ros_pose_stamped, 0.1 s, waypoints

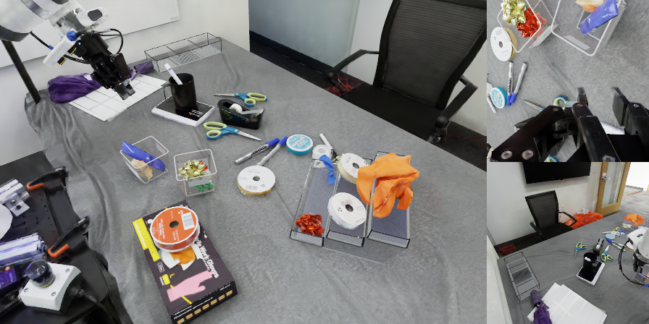R 429 117 195, 25 -48 -84, -41 74 -54, 30. Camera 234 -709 631, 42 61 -67, 80 -60 -4
pose: {position: {x: 0.4294, y: 0.1168, z: 0.1951}, orientation: {x: -0.237, y: 0.930, z: -0.275, w: 0.064}}
gripper: {position: 0.0299}

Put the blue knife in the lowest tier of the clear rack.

pose: {position: {x: 0.4021, y: 0.1088, z: 0.1685}, orientation: {x: -0.182, y: 0.932, z: -0.310, w: 0.044}}
gripper: {position: 0.0302}
